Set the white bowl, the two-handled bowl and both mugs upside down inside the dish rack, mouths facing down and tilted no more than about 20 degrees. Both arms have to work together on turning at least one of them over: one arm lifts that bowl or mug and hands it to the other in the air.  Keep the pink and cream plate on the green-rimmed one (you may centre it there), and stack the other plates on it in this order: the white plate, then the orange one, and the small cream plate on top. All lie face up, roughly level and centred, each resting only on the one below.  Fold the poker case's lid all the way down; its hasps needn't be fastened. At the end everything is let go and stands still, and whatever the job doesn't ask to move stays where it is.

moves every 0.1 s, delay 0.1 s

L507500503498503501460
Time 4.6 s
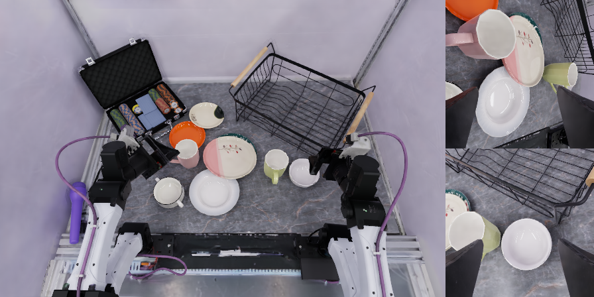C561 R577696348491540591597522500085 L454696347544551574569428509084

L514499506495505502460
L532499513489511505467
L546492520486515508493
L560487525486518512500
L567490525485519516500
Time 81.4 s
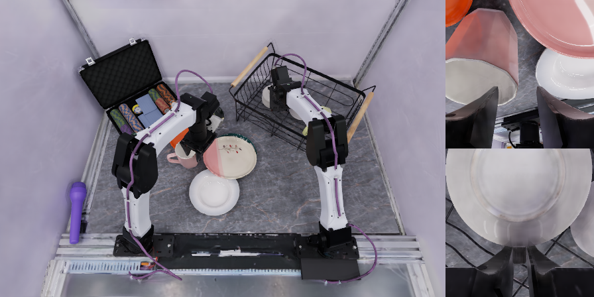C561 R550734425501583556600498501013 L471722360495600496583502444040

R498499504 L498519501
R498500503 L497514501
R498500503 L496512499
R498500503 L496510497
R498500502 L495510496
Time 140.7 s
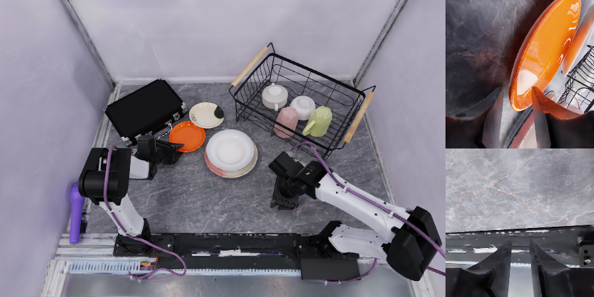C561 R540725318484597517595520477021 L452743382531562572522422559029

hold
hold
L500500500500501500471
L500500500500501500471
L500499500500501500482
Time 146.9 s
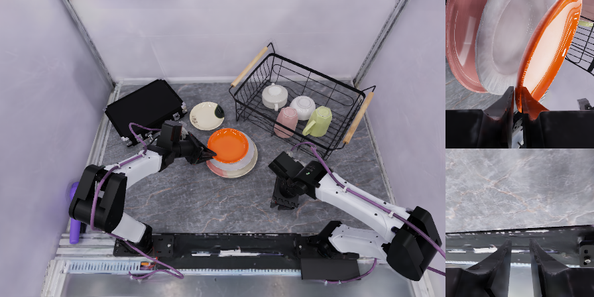C561 R540725318484597517595520477021 L489724363567563539553422534005

L504516507503499499495
L503511508504498499495
L502505509503498499495
L502502508503498499495
L502502506
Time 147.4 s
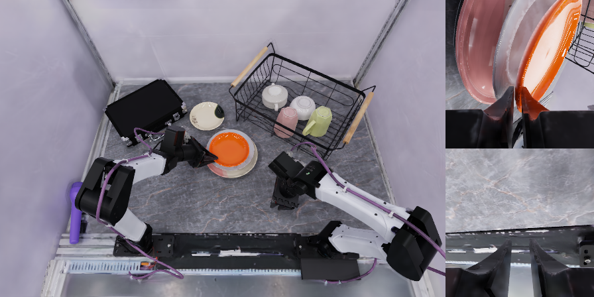C561 R540725318484597517595520477021 L490728363568562540553422533005

L501502505
L501502504
L501503503
L501503503
L501503502
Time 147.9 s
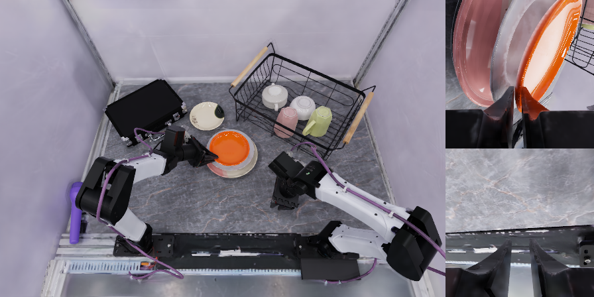C561 R540725318484597517595520477021 L490729364568561541552421532005

L500501502
hold
hold
hold
hold
L500499500500500500517
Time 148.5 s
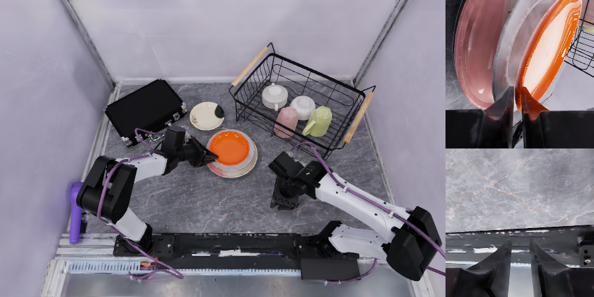C561 R540725318484597517595520477021 L490729364567561541552421533005

L500499500500500500517
L500498500500500501516
L500497500499500502500
L499497500496500506500
L498495499493500510500
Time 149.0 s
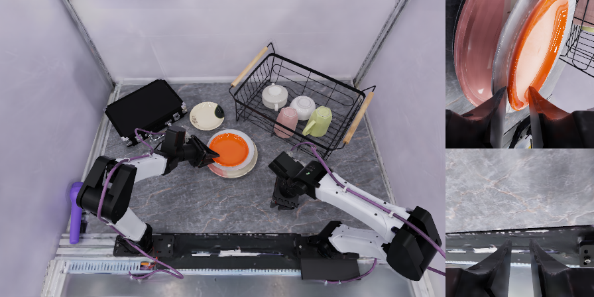C561 R540725318484597517595520477021 L490729364567562541552421533021

L495495497488500517500
L492495495486501523500
L488494491484501525500
L483497486483501526500
L476498481484500522500
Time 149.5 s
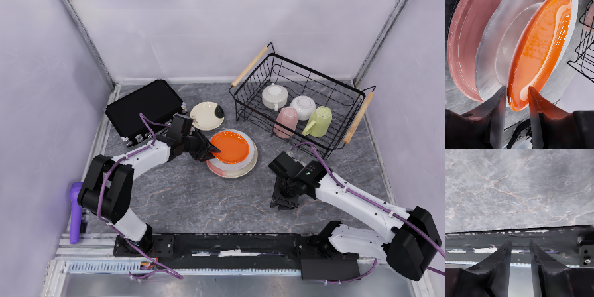C561 R540725318484597517595520477021 L490724366553577534565437541021

L472494479486499517500
L470487491492493508500
L470478505499488501500
L470475528508479494500
L472478544514473491500
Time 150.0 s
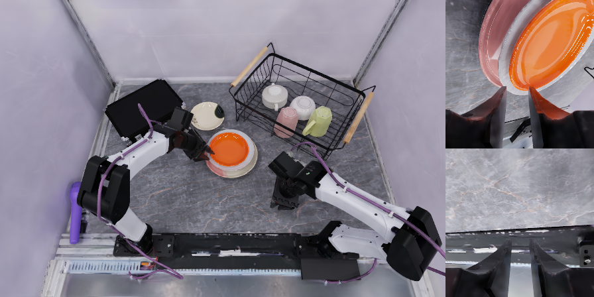C561 R540725318484597517595520477021 L482720366544584531566446552021

L474496553517469490500
L475512558518467491500
L477525559519465491500
L478532561520464491500
L482535552519467490500
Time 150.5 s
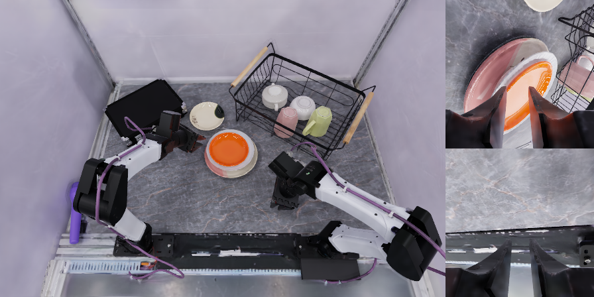C561 R540725318484597517595520477021 L475728382535572560540431560021

L485531545518470489500
L491515536516477490500
L494502529514482491500
L498491520512489493500
L498489512508493496500
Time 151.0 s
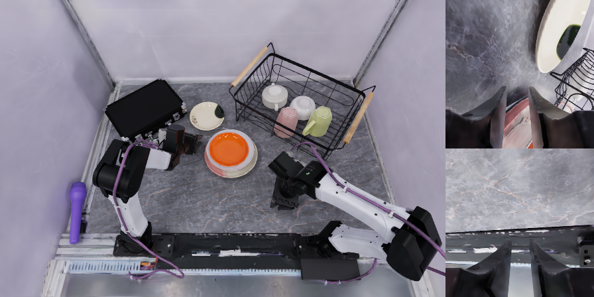C561 R540725318484597517595520477021 L472739393523561576517420558021

L497495506504496498500
L497500502501497500500
L497503500
L497504499
L497504499
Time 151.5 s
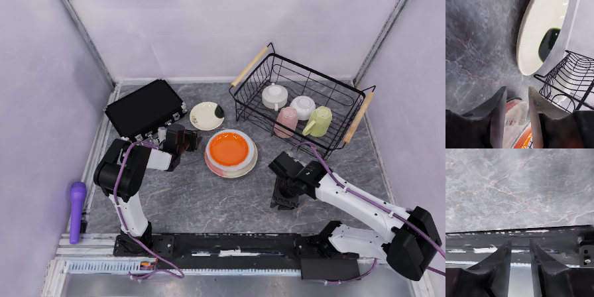C561 R540725318484597517595520477021 L472737395522557579513418555021

L498505498
L499504498
L499503498
hold
hold
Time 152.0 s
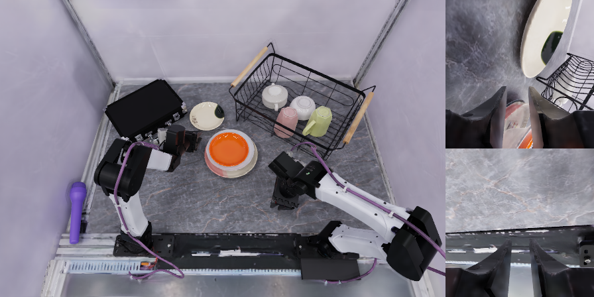C561 R540725318484597517595520477021 L471738394521557579514418556021

hold
L501501502
L501501504
L503503510
L504503515
L506501522
L508495529504500499500
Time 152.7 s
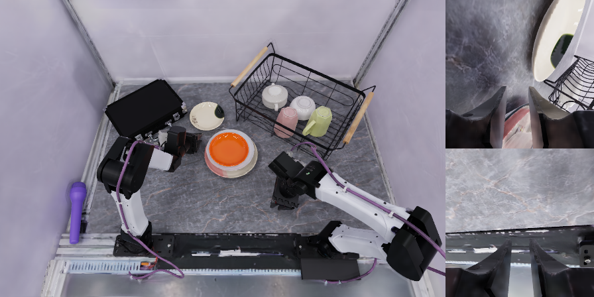C561 R540725318484597517595520477021 L471743394520561577515421559021

L508492532505500499500
L508492531504500499500
L507492530504500499500
L506492529504500499500
L504494523503500499500
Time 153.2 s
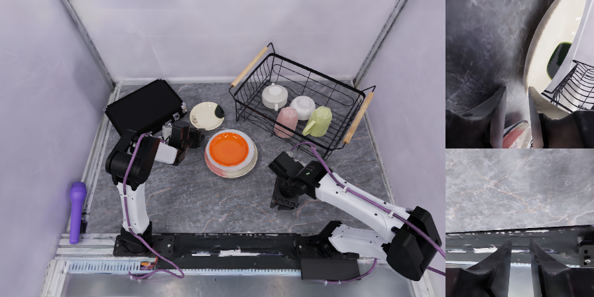C561 R540725318484597517595520477021 L474744403521559578514419557021

L503495519
L501494514
L501494511
L500494510
L500494509
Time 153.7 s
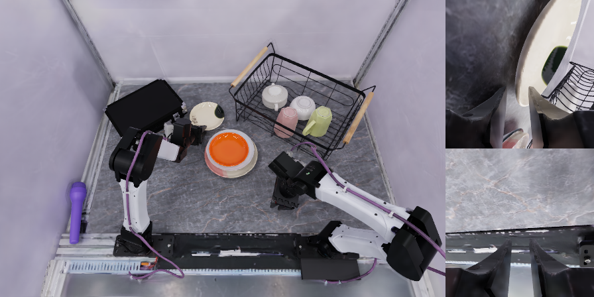C561 R540725318484597517595520477021 L475744405521558579514419556021

L500494509
L500494509
L501494507
L500495505
L499498502
hold
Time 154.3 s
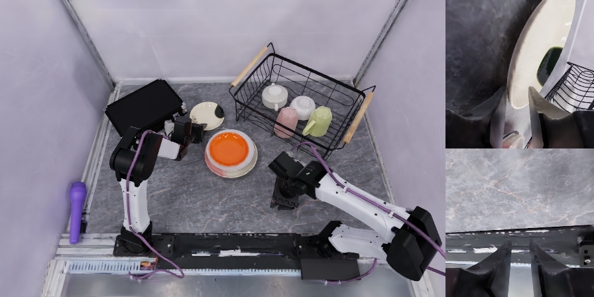C561 R540725318484597517595520477021 L475743407521558579514418556021

hold
hold
hold
hold
hold
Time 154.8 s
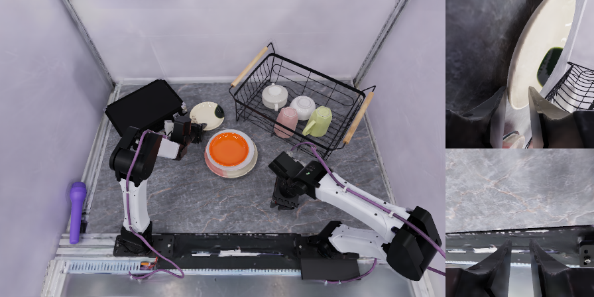C561 R540725318484597517595520477021 L475743407521558579514418556021

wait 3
L500499500500500500478
L500499500500500500478
L501498500501500500487
L501497501501500499495
L500498500501500499495
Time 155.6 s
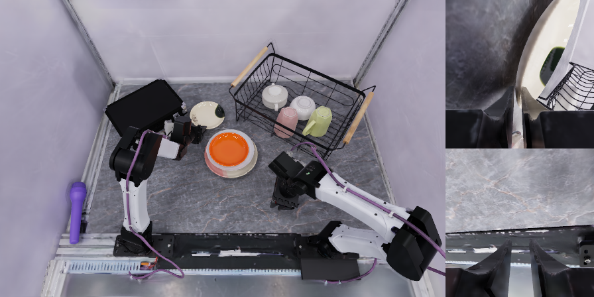C561 R540725318484597517595520477021 L475744407521558578514419557005

L500499499501500500495
L500499498
L500500497
L500495497
L500490496
L500474496
L499459496
L499441496
L501426499504500498495
L499421493506503497495
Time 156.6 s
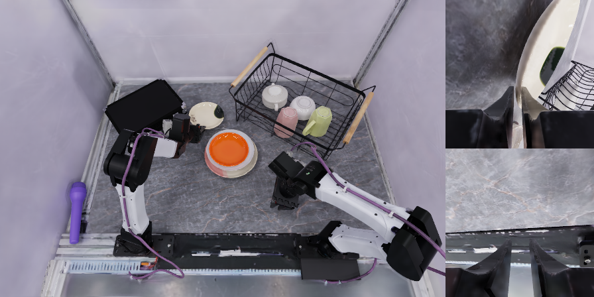C561 R540725318484597517595520477021 L474736404521562576516422560005

L496425484506506497495
L495441460504514496495
L495457442502520496495
L509476428500529496495
L525489422498536497495
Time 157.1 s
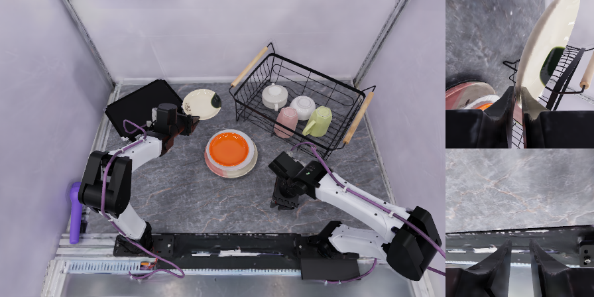C561 R540725318484597517595520477021 L470713393532556576520417553005

L544495431498542497495
L555496438498545496495
L552499446500545498495
L548500450501544499495
L533504462504536500495
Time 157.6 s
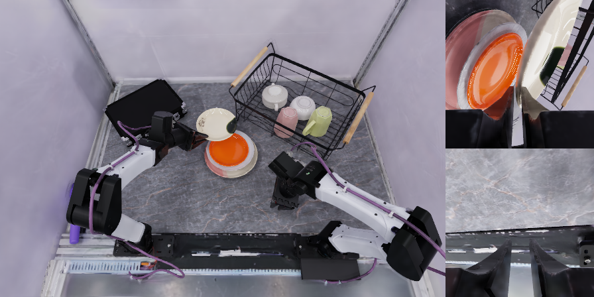C561 R540725318484597517595520477021 L484713373562559551541420543005

L520507472505528500495
L512508480505519499495
L509508485504513498495
L508506488502509497495
L507504490501507496495
